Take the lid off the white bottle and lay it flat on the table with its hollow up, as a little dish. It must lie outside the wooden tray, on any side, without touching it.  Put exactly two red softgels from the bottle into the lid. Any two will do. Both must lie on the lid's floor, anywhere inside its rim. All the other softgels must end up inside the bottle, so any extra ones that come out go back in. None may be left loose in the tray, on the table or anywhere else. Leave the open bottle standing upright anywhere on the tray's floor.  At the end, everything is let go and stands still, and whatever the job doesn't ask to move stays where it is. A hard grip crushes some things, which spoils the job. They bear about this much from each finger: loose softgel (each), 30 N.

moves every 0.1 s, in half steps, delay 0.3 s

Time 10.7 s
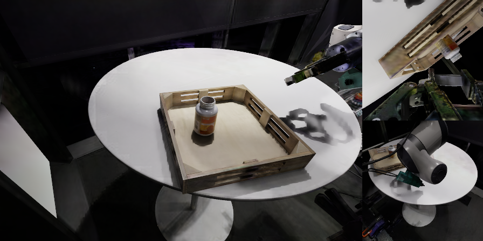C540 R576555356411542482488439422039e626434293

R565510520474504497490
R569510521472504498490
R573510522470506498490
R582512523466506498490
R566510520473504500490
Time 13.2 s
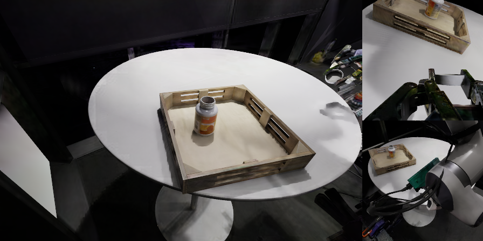C540 R611558366412544481466471590039e633442307

R493560504471510502490
R494550508476508505490
R495540510481508506490
R494534508483508507490
R493524506485506507490
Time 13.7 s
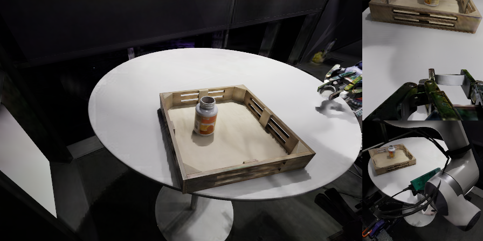C540 R611570365413545479473492596039e631449312

R492522507490504507490
R492520507492502509490
R492522507494502508490
R491526505494502508490
R491524505495502510490
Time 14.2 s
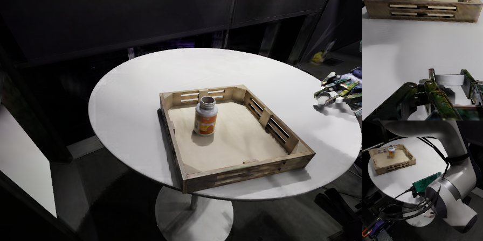C540 R611575365413545478475499597039e630453315

R493520504495502510490
R493514506497502509490
R493510506497502509490
R493506504497502509490
R493504504497502509490
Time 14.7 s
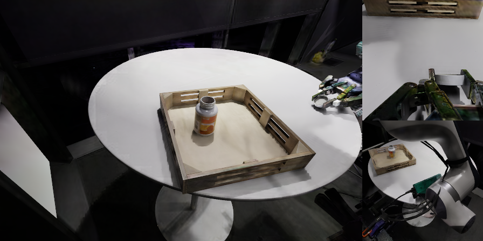C540 R611578365413545478475500597039e630455316

R494504502496502507490
R496504501497502505490
hold
hold
hold
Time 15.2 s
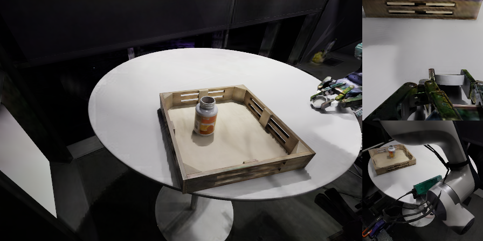C540 R611579366412542478476500597039e631457317

hold
hold
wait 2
R499498498500500500519
R499498498500500500519
R499498498500500500519
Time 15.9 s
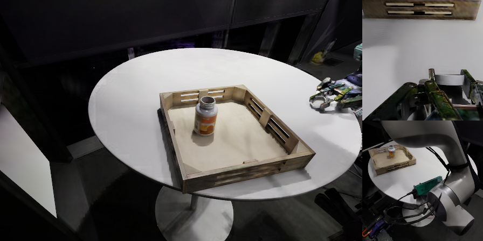C540 R610579366411541478477500597039e631458318

R499498498500500500512
hold
hold
hold
hold
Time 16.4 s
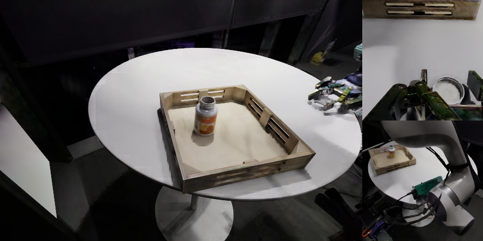C540 R610579366411541478477500597058e631458318

hold
hold
hold
hold
R506470498500494500515
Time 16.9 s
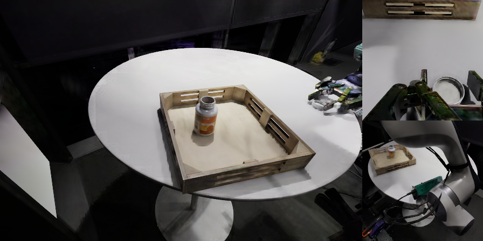C540 R610579366411541478477500597058e631458318

R513444500501490498515
R501420498501484496526
R488406495502480493516
R458422485502480493516
R433446478500482492508
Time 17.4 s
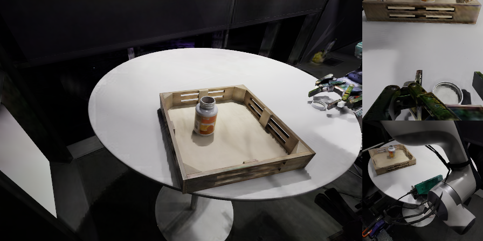C540 R610576366411540477475500597071e631456317

R424472470500486492500
R421492465499488490500
R421504467501490489500
R418504470502490491500
R442504482502494493500
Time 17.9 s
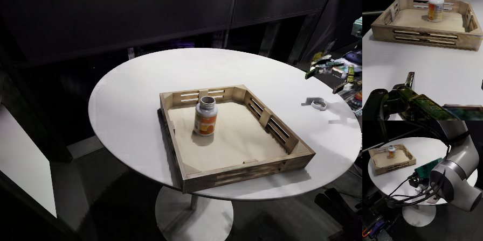C540 R600563365414541468465499594088e629448310

R440502487502496493500
R436500490502498493500
R423498488504498493500
R437500492504500493500
R432500489504498493500
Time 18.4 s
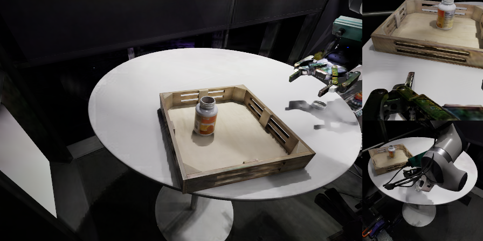C540 R585562359418543461457500590088e623446306

R428500488502498493500
R419500487503496495500
R438502494503498495500
R434502495505498494500
R429502498504498493500
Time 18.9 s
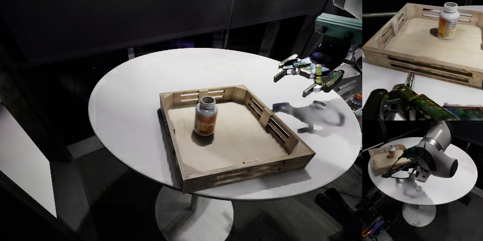C540 R572561355421544458453500588088e619444302

R415500496504496493500
R434502501504498493500
R429504498505496494500
R425504500505496494500
R414502499505496494500
